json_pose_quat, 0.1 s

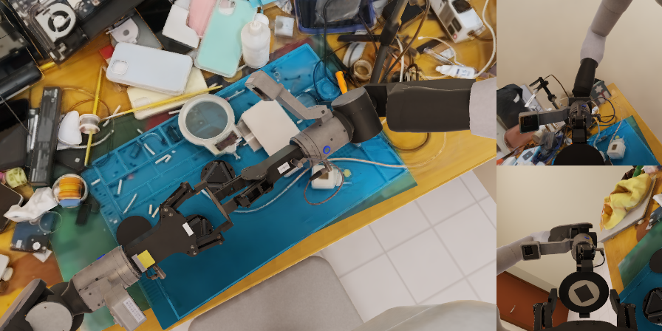R 318 10 172, -14 99 1, 49 8 -87, 69. L 318 33 171, 14 -99 -1, -84 -11 -53, 66. Camera 158 52 810, 29 -15 -95, -45 -89 0
{"right": {"position": [0.318, 0.010, 0.172], "rotation": [0.698, -0.665, -0.230, -0.133], "gripper": 0.069}, "left": {"position": [0.318, 0.033, 0.171], "rotation": [0.297, 0.385, -0.595, 0.639], "gripper": 0.066}}

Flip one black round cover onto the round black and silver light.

{"right": {"position": [0.318, 0.013, 0.172], "rotation": [0.698, -0.665, -0.229, -0.134], "gripper": 0.070}, "left": {"gripper": 0.061}}
